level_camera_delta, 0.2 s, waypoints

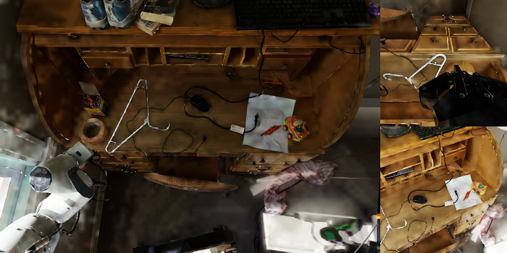R -412 958 235, 2 90 43, -100 1 3, 0. Camera 1222, 0 94 35, 100 0 0

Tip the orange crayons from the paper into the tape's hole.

R548443513487504502515
